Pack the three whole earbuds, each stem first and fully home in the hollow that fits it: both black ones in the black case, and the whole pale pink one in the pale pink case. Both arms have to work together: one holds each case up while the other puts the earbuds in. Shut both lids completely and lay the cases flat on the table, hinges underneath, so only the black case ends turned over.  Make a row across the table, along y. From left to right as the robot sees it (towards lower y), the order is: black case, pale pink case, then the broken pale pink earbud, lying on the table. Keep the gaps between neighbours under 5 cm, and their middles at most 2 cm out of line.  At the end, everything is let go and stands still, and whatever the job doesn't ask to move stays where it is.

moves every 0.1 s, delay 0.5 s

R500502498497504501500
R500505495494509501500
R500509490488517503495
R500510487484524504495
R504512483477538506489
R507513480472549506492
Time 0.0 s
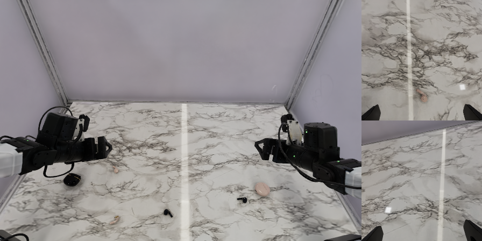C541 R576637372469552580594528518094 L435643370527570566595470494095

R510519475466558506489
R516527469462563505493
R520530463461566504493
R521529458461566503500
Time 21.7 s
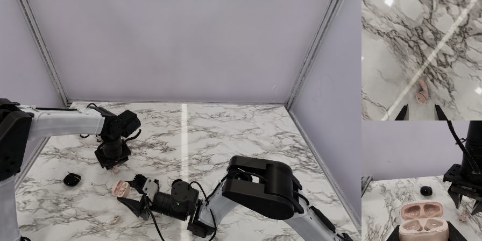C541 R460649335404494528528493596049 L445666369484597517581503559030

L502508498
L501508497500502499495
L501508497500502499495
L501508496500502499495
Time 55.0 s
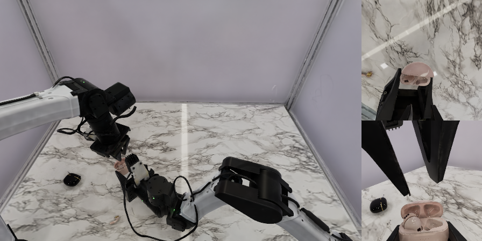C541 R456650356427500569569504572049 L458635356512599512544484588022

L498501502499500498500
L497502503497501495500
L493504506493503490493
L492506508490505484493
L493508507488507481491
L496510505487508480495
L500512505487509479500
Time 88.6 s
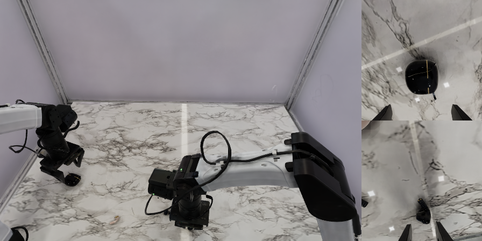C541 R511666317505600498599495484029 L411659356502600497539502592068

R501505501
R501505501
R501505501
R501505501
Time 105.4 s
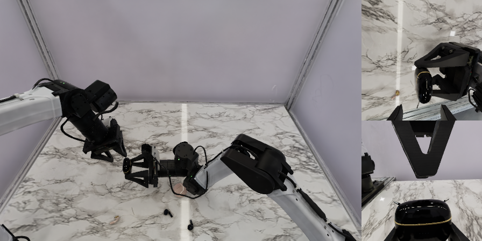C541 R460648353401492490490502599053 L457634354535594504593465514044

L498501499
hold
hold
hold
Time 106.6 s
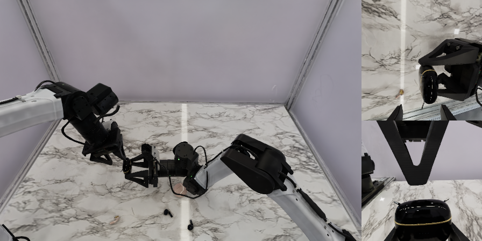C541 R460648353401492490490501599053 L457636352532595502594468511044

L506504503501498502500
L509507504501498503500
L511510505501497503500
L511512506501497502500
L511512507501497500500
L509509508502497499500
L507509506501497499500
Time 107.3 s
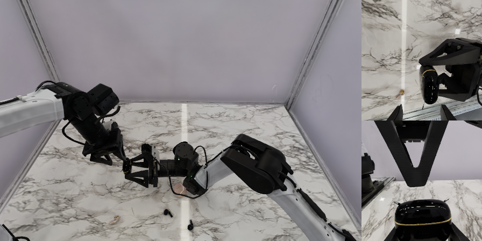C541 R460648353401492490490501599053 L457637352530595502595470511044

L506509505
L505509503
L504508502500498500495
L504508502500498500495
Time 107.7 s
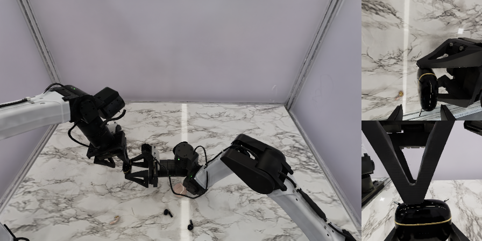C541 R460648353401492490489501599053 L459639352529596502595471511044

L504507502500499500494
L504506502500499500494
L504506502500499500494
L502505501500499500494
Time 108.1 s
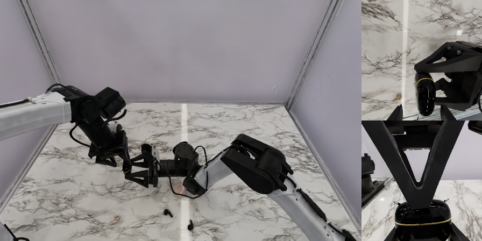C541 R460648353401492489489501599053 L459639353529596503595471512042

L501503501500499500494
L500500501500499500494
L500499501500500500494
L500499500500500500494
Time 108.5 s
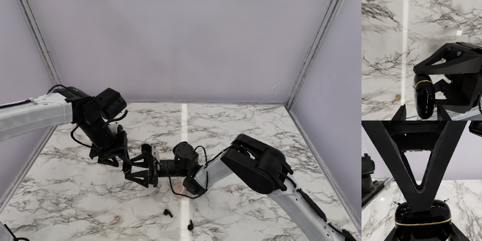C541 R460648353401492489489501599053 L460640353529596503595471512034

L499499500500500500494
L499499500500500501494
L498499499500500501494
L498499499500500501495
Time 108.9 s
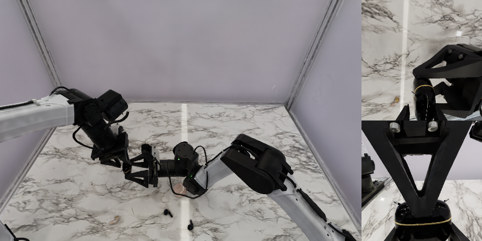C541 R460648353401492489489502599053 L461641353529596504595471513027

L498499499500500501495
L498499499500500501507
L498499499
L498499499
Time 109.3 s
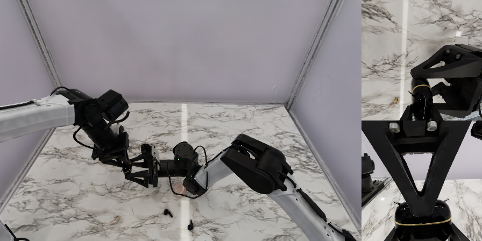C541 R460648353401492489489502599053 L461641353529595504595470513022

L498499500
hold
hold
hold
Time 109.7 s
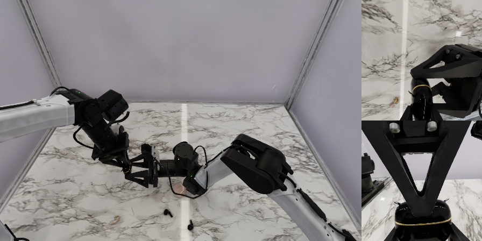C541 R460648353401492489489502599053 L461641353529596504595470513022

hold
L499499500500500498500
L499499500501500495500
L498498500502500489500
L499498498502501484500
L498498498503501475500
L499497500504502469500
L499496501505502465500
R501499501 L500496502505502463500
R501499501 L500496503506502462500
R501499502 L500496502506503462500
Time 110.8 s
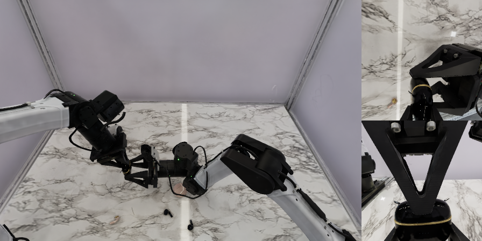C541 R459648352401492489488501599053 L460641352538592505591461513022

R501498502 L500496502506502464500
R501498502 L501495502506502466500
R502497501 L501494502507502466500
R502496501 L500493502507502465500
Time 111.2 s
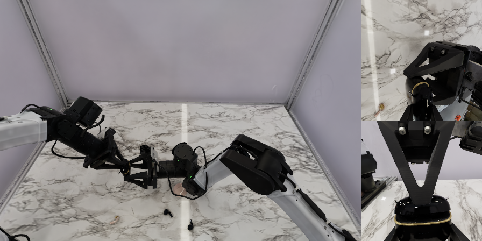C541 R459648352401493488488502599053 L459641352566574508573433511022

R501496501 L501493502507502469500
R501496500 L501492502506503473500
R501495500 L501491501505502481500
R500495498 L501492499504502487500
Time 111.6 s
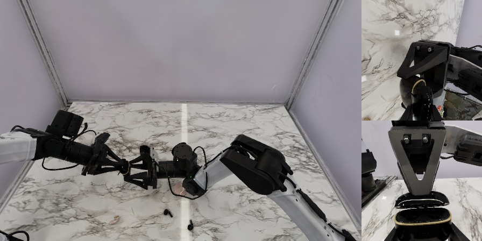C541 R459649352401494488488503599053 L458641352586549511549413509022

R499496496 L500493498503502492500
R498498497 L499496497502501495500
R498502497 L498500497500501497500
R498504497 L498502496
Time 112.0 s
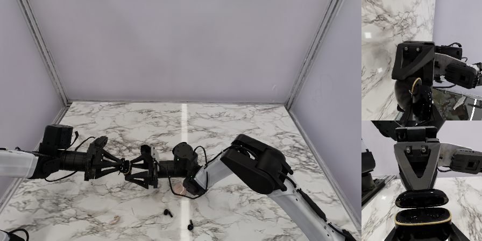C541 R460649353401494489489503599053 L458641353596526513525403506022

R498504497498499498490 L498502497499501498522
R498504497498499498490 L498502497499501499522
R498505498498499498490 L499501497500501499516
R499507499498499497490 L501495498503502499500
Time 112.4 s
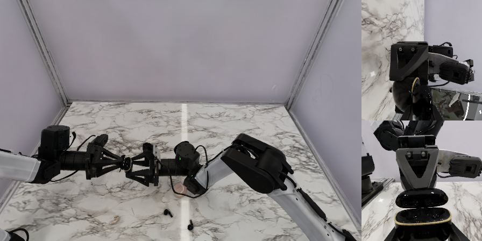C541 R460647354401490490490500600053 L459639354597520513520402502022

R499506500498500497490 L502495498504502499500
R499506500498500497490 L502495499503502499500
R499506500498500497490 L502495499503502499500
R500506501 L501495499503502499500
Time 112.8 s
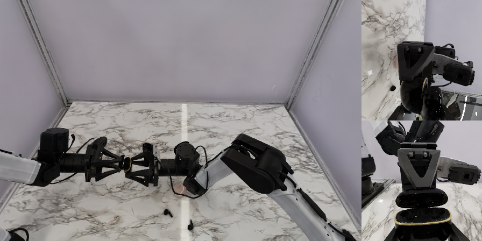C541 R460646353401490490490499599053 L458641353597520514520402506043

R500505501 L501496499503502499500
R500503501 L501496499
R501501501 L501497500
L501498500
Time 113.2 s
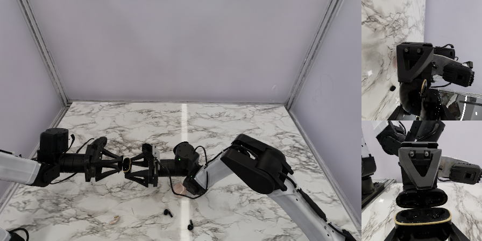C541 R460646353401491489489500599053 L458640353597520514519402506043

hold
hold
hold
R504500506500503500490 L497499500
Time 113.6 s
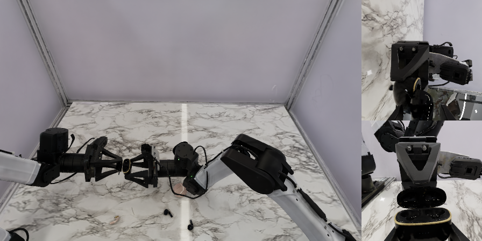C541 R460648353401492489489502599053 L458640353597519513519402504043

R508501512500507500490 L494499500
R517504527499516498490 L486499499
R524506539499524497490 L479500497
R532506554499532497490 L473502494499501502500
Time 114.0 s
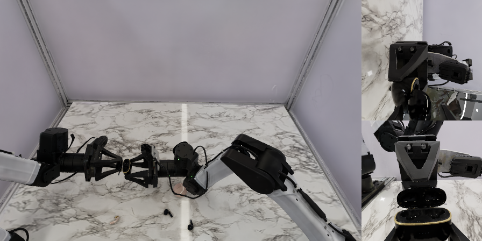C541 R460648353401492489489502599053 L458640353597519513519402503043

R536505565499536497490 L471503491499504502500
R541507574499541497490 L480505488503511505500
R545509578498545496490 L489507484506516506500
R549512580498547495490 L507514475513528511500
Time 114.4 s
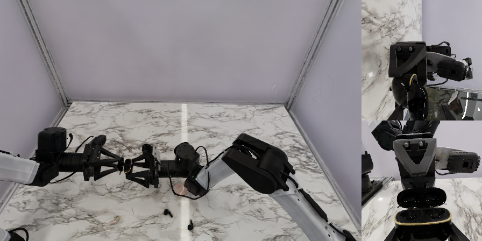C541 R462649354400494496496503600053 L455639353597518514518402500043

R551512581497549494490 L520521467517537516500
R551511577497547494490 L532523461525546521495
R551511573497545494490 L541523457532554525495
R547508568498542495490 L542525456537557528494
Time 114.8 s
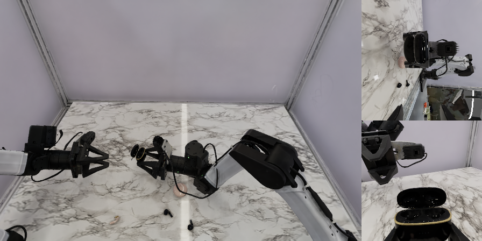C541 R472649372405498530530503596053 L447637355597521513522403490043

R544504565500539496490 L537527458537556530500
R537505553500532497490 L528529462536552530495
R532513542499526497490 L524530468535550531500
R524522527497518496490 L522530473536549532495
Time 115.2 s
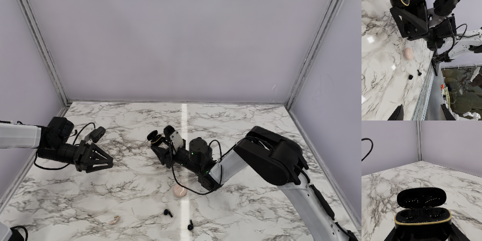C541 R484653391425505566566502575053 L456640352593534487527412460039

R517526517496511496490 L521530476537548533500
R512528511496507496490 L517528480535545532500
R509527508497505497490 L513526484534541531500
R508525508498504497490 L511527489533538530500
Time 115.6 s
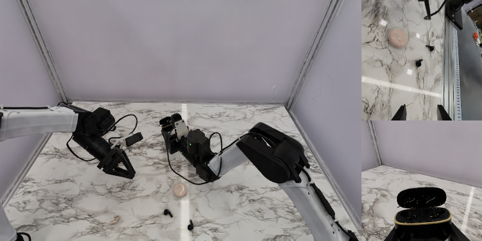C541 R493648406448504585585500552053 L472644342568564464507446416034

R507524508498503497490 L510529490534537530500
R506522506498502498490 L508529492529531527500
R505514505 L505529495524525523500
R502502502 L496525501516515518500
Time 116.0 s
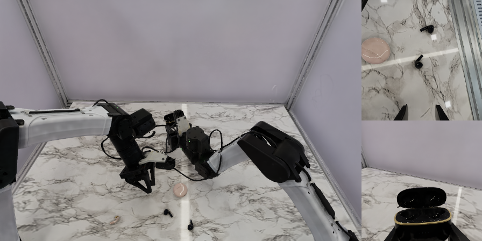C541 R495648409454505589589499546053 L486650335535589470471480406032

R499494501 L492520504510507514500
R497493500 L490513506506502510500
R497494499 L490507504504500508500
R498495499 L490505503503500507500
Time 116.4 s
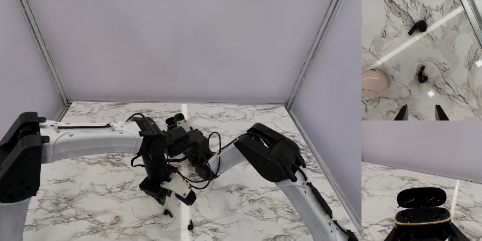C541 R497656410457509590590497544053 L495657330511599490441499419032

R499497499 L491504503503499507500
R499497498 L491504502502499507500
R499498498 L491504501502499506500
R499499498 L492504500501499506500
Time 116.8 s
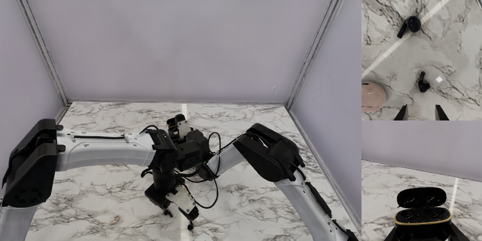C541 R497655411457509590590497543053 L495661330504600497436500423032

R499499499 L492504498500499505500
L494503497499499504500
L496501497
L499499497
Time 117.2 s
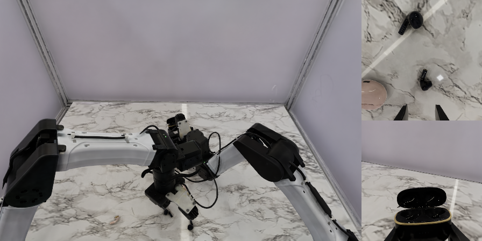C541 R497655411457508590590498543053 L494661332503600499436501423032

L500498498
L501499499
hold
hold
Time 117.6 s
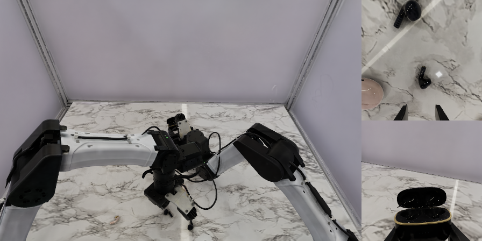C541 R497655411457508590590498543053 L492662332498600499436498423032

hold
L501502499500497499500
L502505499500495499500
L502509498500492499500
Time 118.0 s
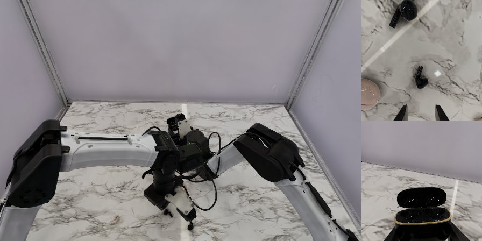C541 R497655411457508590590498543053 L492662331498600499437498423032

L502514497500490499500
L501520496500489500500
L501526495500489500500
L501527497500492500500
L501526498500495500500
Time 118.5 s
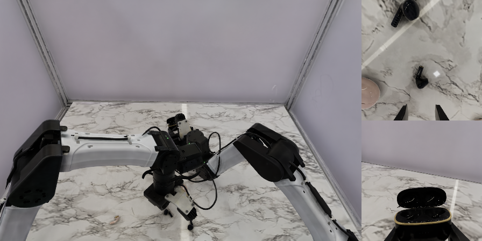C541 R497655411457508590590498543053 L492662331498600499440498420032

L501521500
L501516500
L500512500
L499510500
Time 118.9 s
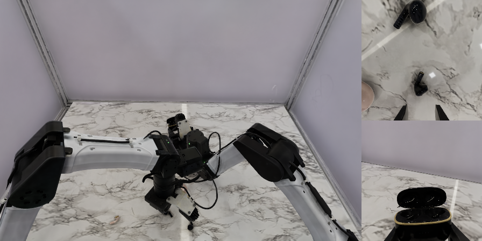C541 R497655411457508590590498543053 L492666330497600499447498415032

L498509499500500500495
L498509499500500500495
L498509499500500501495
L499507499500500500495
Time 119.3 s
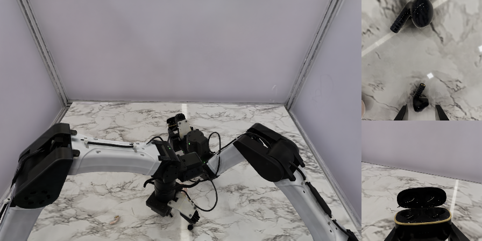C541 R497655411457508590590498543053 L493670330498600499449498414032

L500504500500500500495
L500502500500500500495
L500500500500500500495
L500500500500500500495
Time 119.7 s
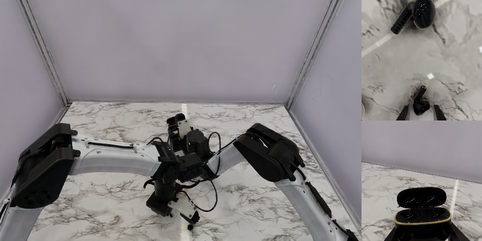C541 R497655411457508590590498543053 L492671330498600499450498414027

L500500500500500500495
L500500500500500500495
L499500500500500500495
L499500500500500500495
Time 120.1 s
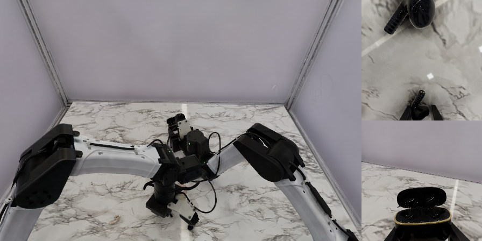C541 R497655411457508590590498543053 L493672330498600499450498414021

L500500500500500500495
L499500500500500500509
hold
hold
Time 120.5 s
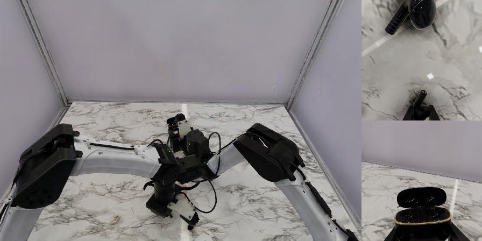C541 R497655411457508590590498543053 L493672330498600499450498414017

hold
L500497500
L500494500
L497487502498495500500
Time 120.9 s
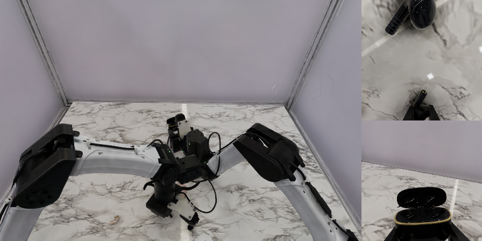C541 R497655411457508590590498543053 L493672330498600499450498414017

L495480505497490500500
L490472512493477499500
L486465517490465498500
L481460526486450497500
L477458530483440497500
L476455527481435497500
L477454524480433497500
R496499495 L477453521478433498500
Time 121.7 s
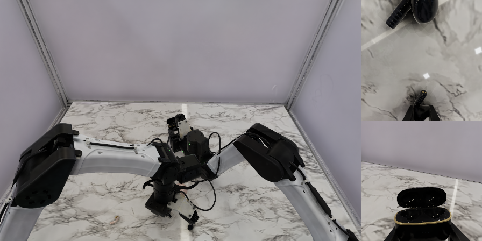C541 R497655411457508590590498543053 L491670331497600495462494408017

R493499490500498500490 L478452519477433498500
R486499482500496500490 L478452519475432499500
R480498474500494500490 L478451519474432500500
R468496461501491501490 L479450519473433500500
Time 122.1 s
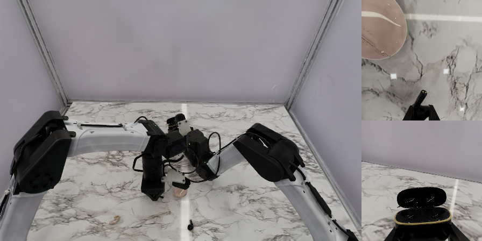C541 R497655411457508590590498543053 L482665342503598481519481404017

R460495452501489501490 L479449519472434500500
R456494446502488502490 L476448520468432500500
R456493445502488502490 L473446522465429500500
R460492449503489503490 L472447522463431499500
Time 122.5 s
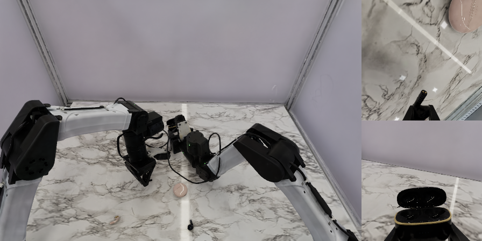C541 R496656408455510589589497545053 L473658349517593468573466441017

R464492454503490503490 L473448521463434498500
R465491455503490503490 L475448518462438496500
R464492453502490502490 L475449518461440495500
R461493449502489502490 L478453514461445494500
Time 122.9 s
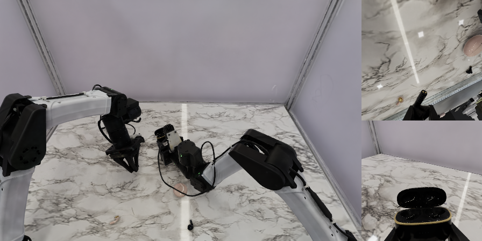C541 R483657392444511582582496556053 L464650357537585462593463508017

R458494446502489502490 L480457510462448493500
R462493454502490502490 L495463497467459493500
R467493464502492502490 L507467485472468492500
R476496477502495501490 L523474479483480493500
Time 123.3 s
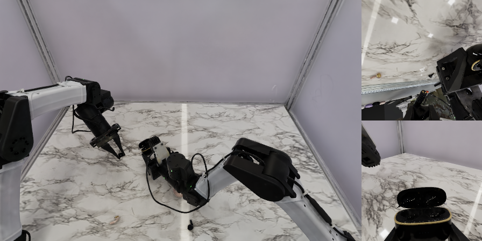C541 R472656377435510575575497566053 L454642365559573466567479571017

R482502484501497500490 L532481475490488493500
R489506493 L533488478496494493500
R492507498 L529493484499497493500
R494508499 L518495495501497494500
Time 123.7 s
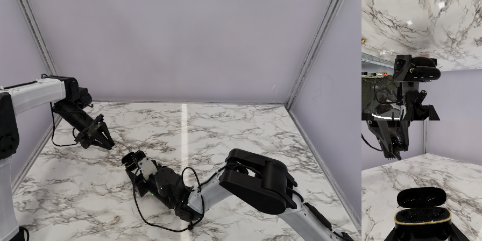C541 R460654359425508566566497575053 L448636366573563473529506595017

R494509499 L511494502502497494500
R495508499 L507491504502497495500
R494507499 L505488503502498495500
R495506499 L504486502503499495500
